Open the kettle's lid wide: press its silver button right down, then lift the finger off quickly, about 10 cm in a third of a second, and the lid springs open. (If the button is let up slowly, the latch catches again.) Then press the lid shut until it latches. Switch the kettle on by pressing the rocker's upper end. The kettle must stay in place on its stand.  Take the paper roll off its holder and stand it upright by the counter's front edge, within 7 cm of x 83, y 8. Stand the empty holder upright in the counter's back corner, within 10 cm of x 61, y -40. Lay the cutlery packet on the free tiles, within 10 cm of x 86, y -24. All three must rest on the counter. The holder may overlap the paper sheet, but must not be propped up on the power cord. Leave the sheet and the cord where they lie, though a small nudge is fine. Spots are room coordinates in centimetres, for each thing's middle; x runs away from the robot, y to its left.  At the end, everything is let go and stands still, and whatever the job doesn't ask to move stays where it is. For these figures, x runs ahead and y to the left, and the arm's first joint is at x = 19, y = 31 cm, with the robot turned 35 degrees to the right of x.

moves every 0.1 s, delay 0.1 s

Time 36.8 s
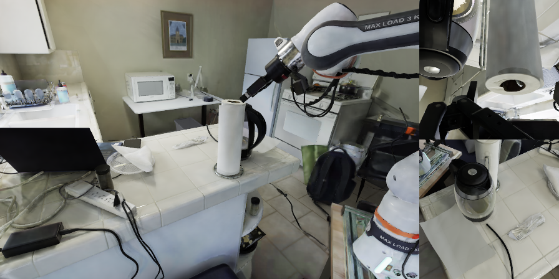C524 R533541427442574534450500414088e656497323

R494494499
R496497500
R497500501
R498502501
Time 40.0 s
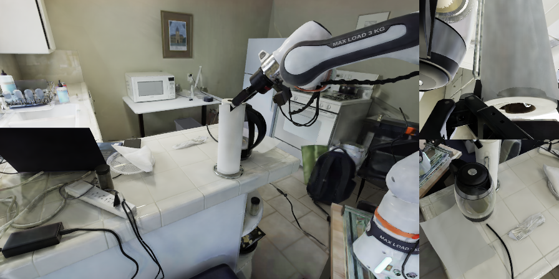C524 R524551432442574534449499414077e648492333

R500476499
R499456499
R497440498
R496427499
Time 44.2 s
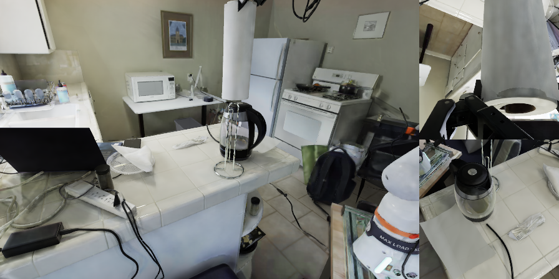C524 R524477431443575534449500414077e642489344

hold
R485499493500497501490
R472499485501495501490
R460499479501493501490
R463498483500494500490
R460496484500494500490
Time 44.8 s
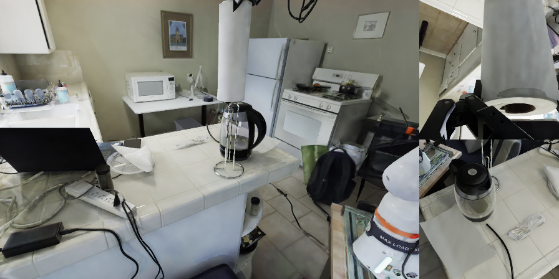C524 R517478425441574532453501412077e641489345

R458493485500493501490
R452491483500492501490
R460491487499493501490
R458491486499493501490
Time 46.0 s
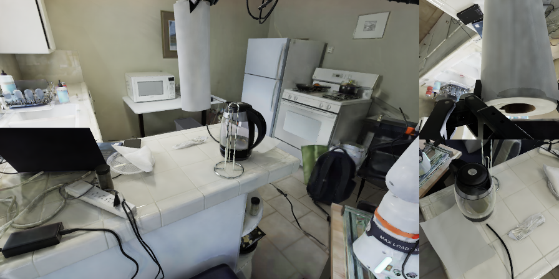C524 R486482408437575522471504404077e630489360

R483523499499498502490
R488534500
R492531499
R496535498
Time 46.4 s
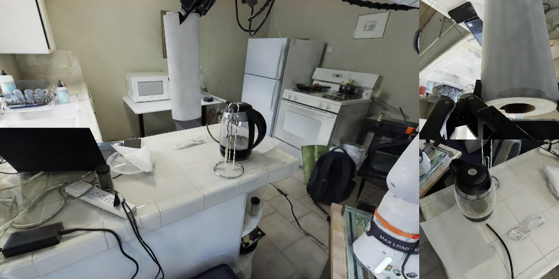C524 R481491408436574520472503404077e629489361

R500537498
R502542498
R505534499
R505535500
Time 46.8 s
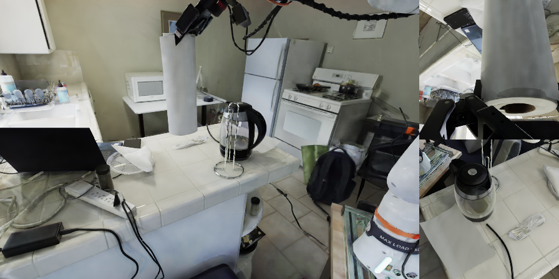C524 R479501407436574520472502404077e630489359

R505536501
R504541500
R504533500
R504535500
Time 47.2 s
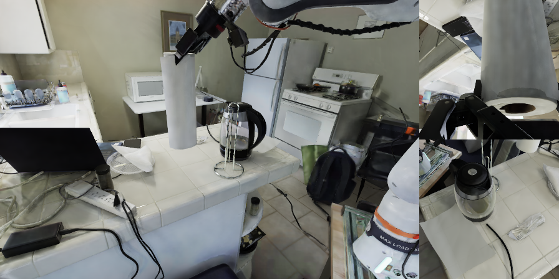C524 R479515407436574520471502404077e631489357

R504536500
R504541500
R504532500
R504534500
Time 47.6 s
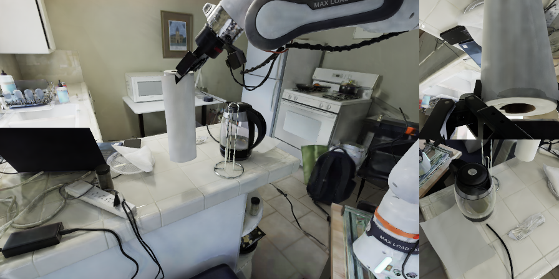C524 R478526406436574521471502404077e632489356

R504535501
R503538500
R503532500
R502528500
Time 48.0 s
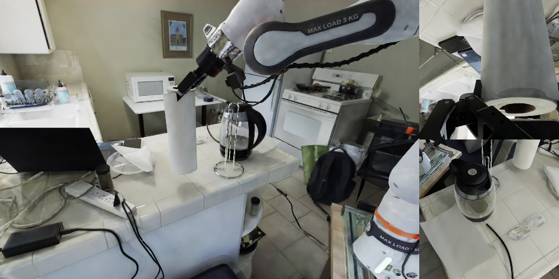C524 R479537406437574521471502404077e632489356

R500523501
R499520501
R497514501
R496512501
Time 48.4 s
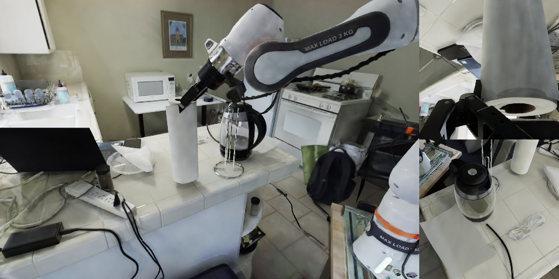C524 R480545406437574521471502404077e632489356

R496510501
R496509500
R496506500
R495506500
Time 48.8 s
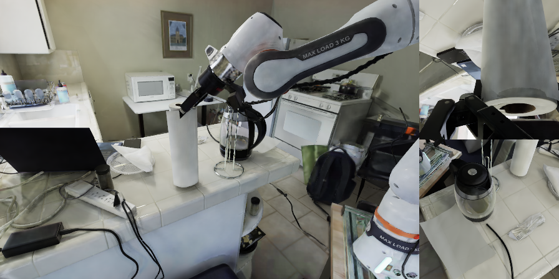C524 R481549406436574521471502404077e631489357

R495506501
R495505501
R495505501
R495505500
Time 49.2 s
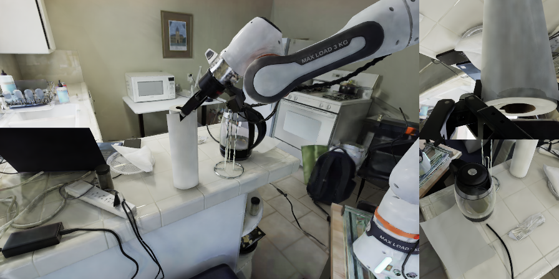C524 R481551406436574521471502404077e631489357

R495503500
R495501500
R495499500
R495498500
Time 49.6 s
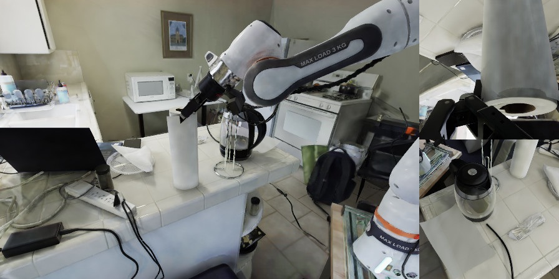C524 R481553406436574521472502404077e630489358

R496498501
R497499501
R497498502499499500514
R498498502500499500511
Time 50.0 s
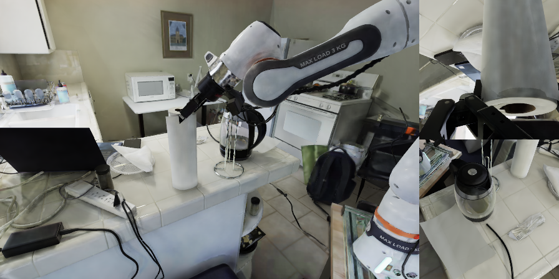C524 R480553406436574520472502404077e630489358

R498498502500499500511
R499498502500499500506
hold
R500502500
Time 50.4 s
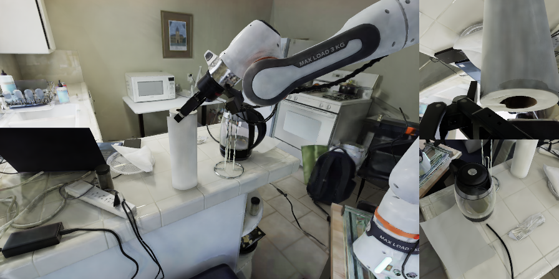C524 R479552407435573520472502404088e630489358

R500503499
R500502498
hold
hold
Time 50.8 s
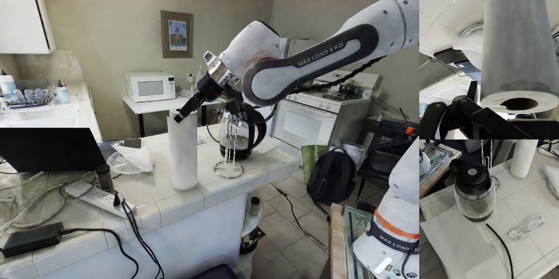C524 R479552407435574520473503404088e630489359

hold
hold
hold
hold
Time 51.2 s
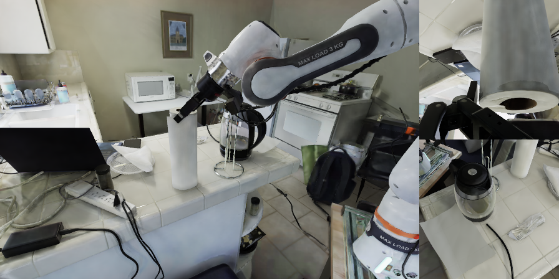C524 R479552406435574520473502404088e630489358

hold
R514486497
R526471493
R541459492
R552451491
R558461498502499499500
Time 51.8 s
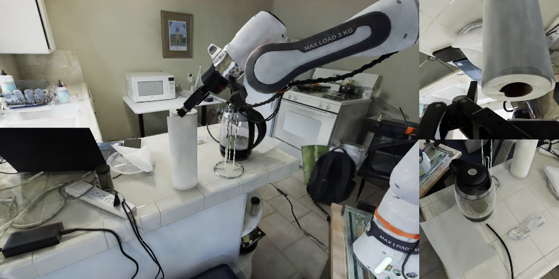C524 R483545405435574517474500403088e634488354

R561476506501497499500
R561489514501496499500
R547499513
R545503515500497500460
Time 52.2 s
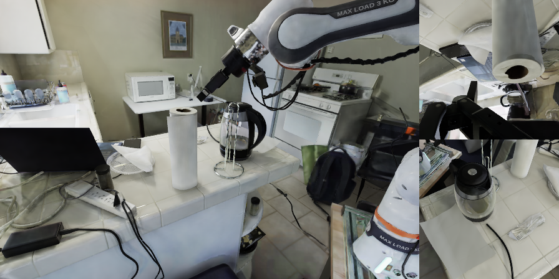C524 R497535407434574516478501402088e645489345

R545504514500496500460
R550504517499495500460
R542503513500496500470
R543503514499496500479
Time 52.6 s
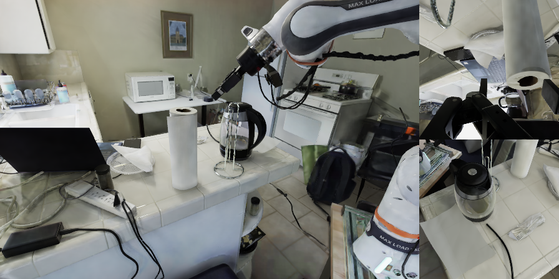C524 R508535413434574513482501402062e652489343

R543505515499495500488
R546507517499494500500
R539507514499495500500
R535508512499495500500
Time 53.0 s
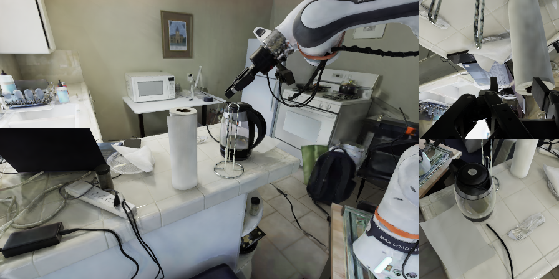C524 R518535419433574509488501401045e657490343

R530508509499496500500
R527508508499496500500
R524508507499497500500
R521508505498497500500
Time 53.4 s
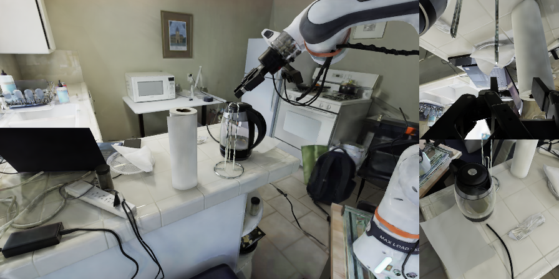C524 R526536423433574506492501400045e661491343

R518507503
R516507502498498501500
R515507501
R515507501499498500500
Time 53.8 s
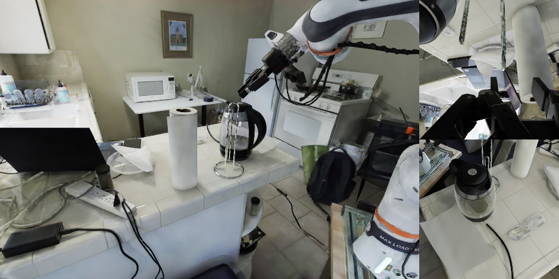C524 R530536426433574504495501400045e662491343

R516507501
R514506500
R511506499
R509506498
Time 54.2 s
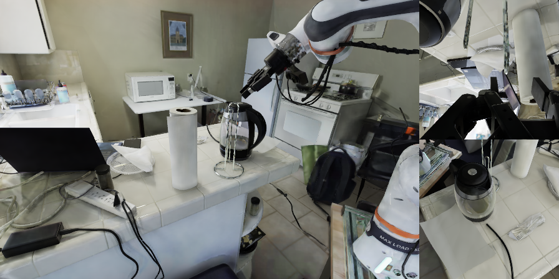C524 R532537427433574503497501400045e663491343

R508506497
R508506497
R508506497
R507505498
